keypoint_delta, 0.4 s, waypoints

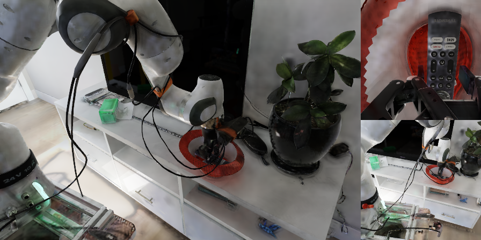R 77 635 699, 1 100 0, -65 1 -76, 50. Camera 685, -4 54 84, 100 8 0

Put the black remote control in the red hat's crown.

R490399496496501495501499502
